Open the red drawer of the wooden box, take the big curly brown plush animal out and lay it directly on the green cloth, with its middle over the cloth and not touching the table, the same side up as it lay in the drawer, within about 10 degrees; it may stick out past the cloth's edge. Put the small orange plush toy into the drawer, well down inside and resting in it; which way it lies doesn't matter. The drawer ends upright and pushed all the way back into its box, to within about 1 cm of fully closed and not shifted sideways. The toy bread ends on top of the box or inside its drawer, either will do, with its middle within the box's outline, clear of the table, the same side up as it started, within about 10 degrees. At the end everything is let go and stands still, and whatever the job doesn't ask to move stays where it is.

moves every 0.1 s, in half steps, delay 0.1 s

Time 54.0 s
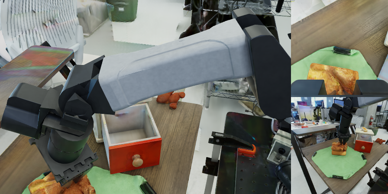C534 R464619348466586539575500566011

R505500498
R504498500
R504498500
R504500500
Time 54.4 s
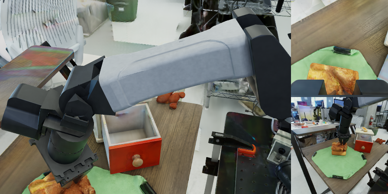C534 R464619348466585539575500566011

R504498500
R504498500
R504498500
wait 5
R502498501501500498524
R502500501501500498524
R502498501501500498522
R496498503
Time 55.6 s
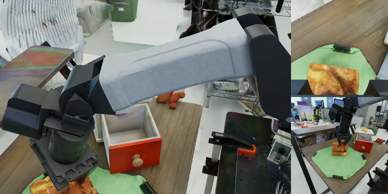C534 R465619347467586538575500566034

R494498504
R494498504
R492498503
R489480504
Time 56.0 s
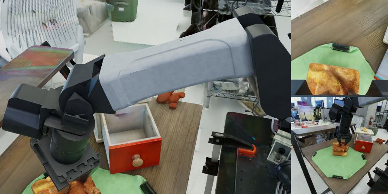C534 R466619347468587538575499566035

R489460504
R491430504
R497412505
R542426528504498502500
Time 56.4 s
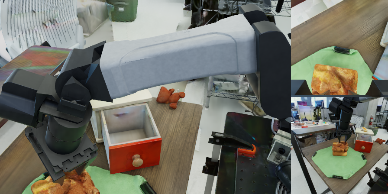C534 R464611347466586538575500566035

R585452549503496499500
R624478578505488498500
R610468606506484514500
R578460626508476529510
